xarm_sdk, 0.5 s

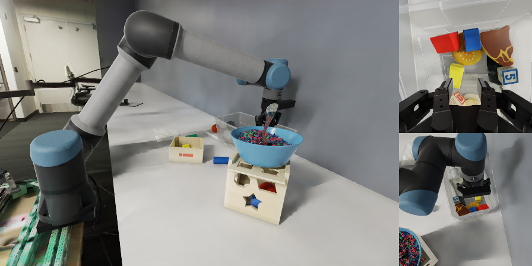R 756 -20 101, 8 9 -99, -99 -6 -8, 38. Camera 124 -618 355, 43 85 -32, 90 -44 5
arm.set_servo_cartesian([756.2, -20.1, 101.0, -175.3, 4.8, -86.2])
arm.set_gripper_position(378)

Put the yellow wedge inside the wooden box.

arm.set_servo_cartesian([758.3, -24.1, 102.4, -175.1, 5.5, -91.0])
arm.set_gripper_position(389)
